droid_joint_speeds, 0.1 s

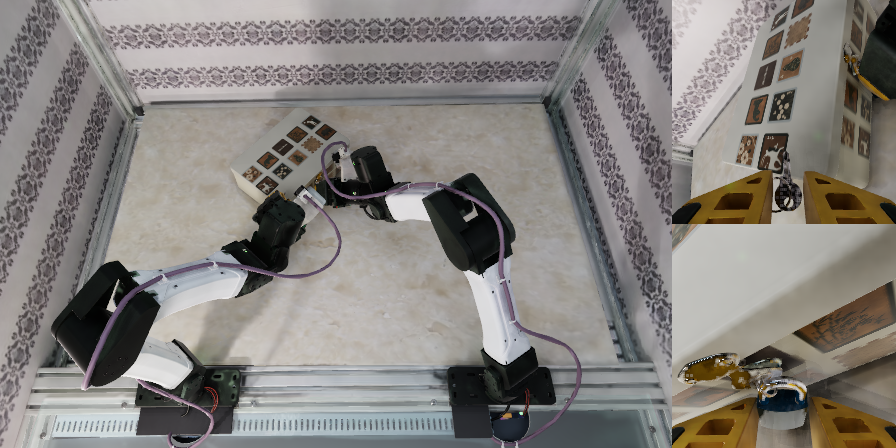R joints 32 129 76 15 -24 24, 444 44 30, 42 72 -56, 48 -69 -54, 23. L joints -44 83 38 14 -38 29, 347 121 142, 91 -1 -41, -31 -65 -69, 12. Camera -163 -4 953, 49 2 -87, 0 -100 -2

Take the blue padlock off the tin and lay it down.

[-0.05, 0.04, 0.33, -0.50, -0.25, 0.53, 1.00, 0.08, 0.05, -0.02, 0.10, 0.21, 0.27, 1.00]
